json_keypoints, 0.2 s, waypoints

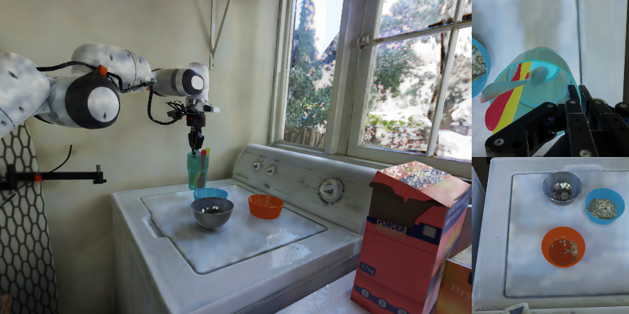R 655 387 160, -1 -2 -100, 11 99 -2, 4. Camera 252 -489 326, 56 81 -17, 83 -56 6
{"arm": {"points": [655.6, 389.2, 280.5, 653.5, 375.5, 160.7, 656.1, 398.9, 160.3]}}

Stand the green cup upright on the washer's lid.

{"arm": {"points": [655.9, 388.7, 272.1, 654.4, 376.6, 152.3, 656.7, 396.9, 151.9]}}
